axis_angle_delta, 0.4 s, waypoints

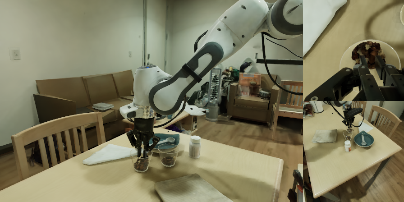R 656 147 60, 8 -4 -100, -98 -20 -7, 20. Camera 216 754 459, 54 -81 -24, -83 -56 2

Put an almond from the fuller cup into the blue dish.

position: 0.7 0.0 -2.1; rotation: 0.04 -0.11 0.99 0.4; gripper: 2.0
